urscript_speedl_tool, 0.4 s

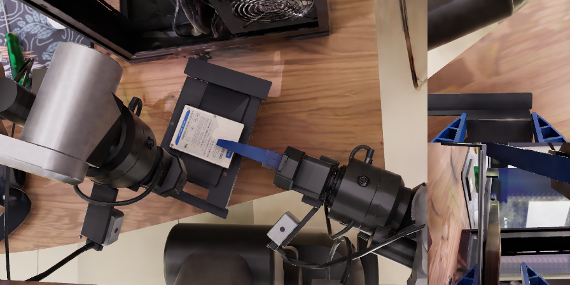R -146 614 54, -94 1 35, -1 -100 1, 31. L -253 616 3, -7 98 -20, -94 0 34, 49. Camera 697, -27 96 9, 96 27 0

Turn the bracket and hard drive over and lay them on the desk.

speedl(in_tool([-0.001, -0.002, 0.002, 0.00, 0.01, 0.01]), a=5) # right
rq_move(255) # right
speedl(in_tool([0.001, 0.000, 0.000, 0.00, 0.01, 0.00]), a=5) # left
rq_move(239) # left
